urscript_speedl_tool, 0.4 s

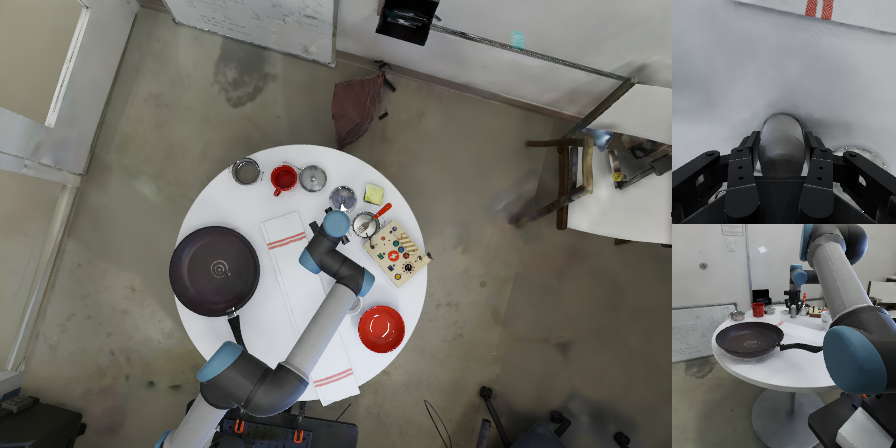R 4 1471 65, 1 100 1, -48 0 88, 40. Camera 1508, 0 100 5, 100 0 0

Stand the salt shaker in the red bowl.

speedl(in_tool([0.025, 0.008, -0.188, 0.00, 0.00, 0.00]), a=5)
rq_move(255)
